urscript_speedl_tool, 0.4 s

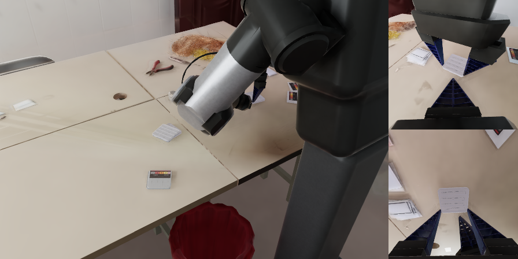R 210 705 1099, -3 100 -3, 45 -1 -89, 67. L 187 712 1068, 49 50 71, 83 -1 -56, 0. Camera 727, 0 62 78, 100 -1 0

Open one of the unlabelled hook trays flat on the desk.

speedl(in_tool([0.000, 0.000, 0.000, 0.00, 0.00, 0.00]), a=5) # right
rq_move(122) # right
speedl(in_tool([0.001, 0.001, -0.001, 0.01, -0.02, -0.01]), a=5) # left
rq_move(255) # left
